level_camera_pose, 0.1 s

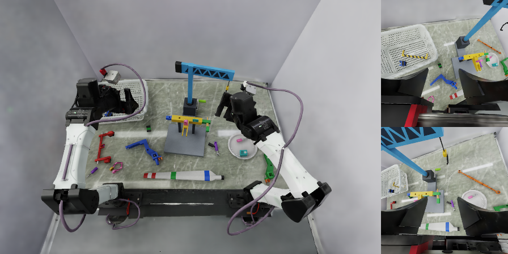R 178 655 469, -3 52 85, 96 26 -12, 83. L -254 644 493, 38 51 78, 93 -20 -32, 87. Camera 952, 2 86 50, 100 -2 0
R544664367497552585596526488083 L436661373538551578593480468087

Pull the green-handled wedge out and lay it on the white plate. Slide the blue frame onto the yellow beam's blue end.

R539673365500565576597518485056 L439666369544555571586496450081
